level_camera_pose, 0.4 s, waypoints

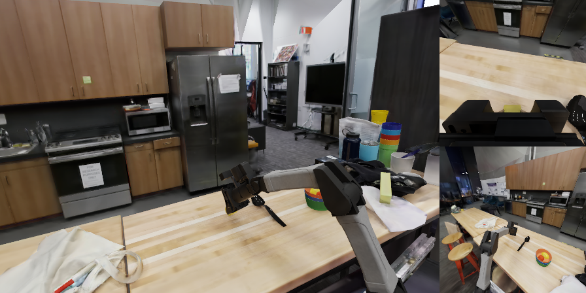R 15 533 846, -50 61 62, 78 1 63, 25. Camera 572, -2 29 96, 100 6 0
R504633461450561562578501563025

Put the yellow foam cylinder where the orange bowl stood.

R501638461446558561575500566000
